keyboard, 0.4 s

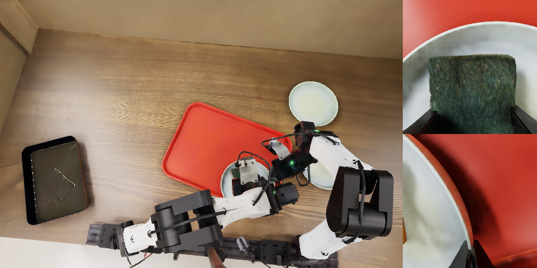R 249 900 139, -41 88 -24, 84 46 27, 3. L 145 892 127, -14 87 47, 98 4 21, 45. Camera 924, 1 95 31, 100 -1 0

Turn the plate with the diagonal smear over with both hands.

R> x3 L> d9 r5 s40 x10
